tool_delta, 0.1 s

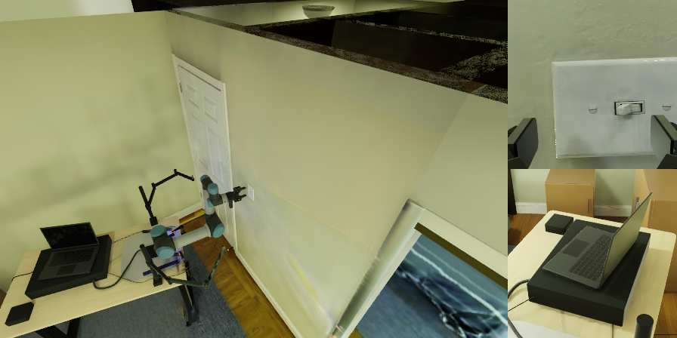R -71 1341 1378, 91 1 42, -1 100 -1, 72. Camera 1686, 0 63 78, 100 0 0

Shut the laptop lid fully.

R500481482501500500513
